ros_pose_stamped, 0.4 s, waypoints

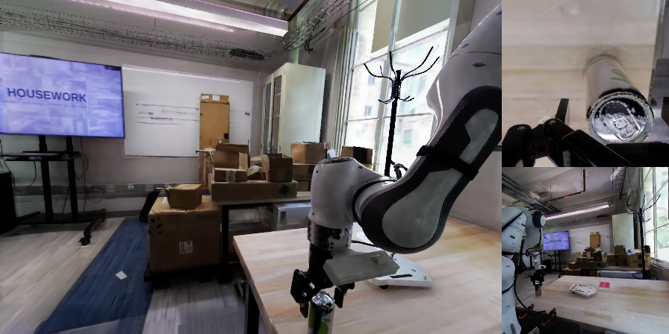R 401 233 107, -1 -1 -100, 0 100 -1, 87. Camera 68 525 488, 94 -31 -15, -31 -95 4
pose: {position: {x: 0.4014, y: 0.2333, z: 0.1067}, orientation: {x: 0.002, y: -1.000, z: 0.003, w: 0.003}}
gripper: {position: 0.0871}

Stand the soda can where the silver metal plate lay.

pose: {position: {x: 0.4011, y: 0.2331, z: 0.1056}, orientation: {x: 0.004, y: -1.000, z: 0.002, w: 0.001}}
gripper: {position: 0.0474}
